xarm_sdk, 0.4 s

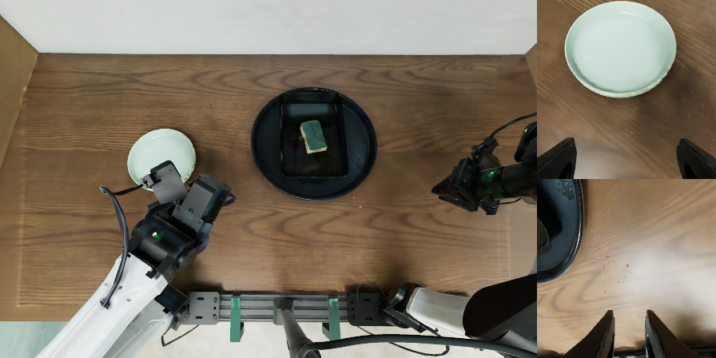R 243 -331 182, 13 30 -94, -50 -80 -33, 19. L 237 232 174, 60 37 -71, 53 -85 0, 60. Camera 63 36 787, 32 0 -95, 1 -100 0
right.set_servo_cartesian([242.6, -330.9, 181.6, -160.9, 2.7, -31.0])
right.set_gripper_position(178)
left.set_servo_cartesian([236.8, 232.1, 174.3, -180.0, -45.0, 31.9])
left.set_gripper_position(546)

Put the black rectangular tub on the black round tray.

right.set_servo_cartesian([242.6, -330.9, 181.5, -160.9, 2.6, -30.9])
right.set_gripper_position(185)
left.set_servo_cartesian([233.6, 240.2, 182.1, -178.8, -47.6, 32.1])
left.set_gripper_position(548)
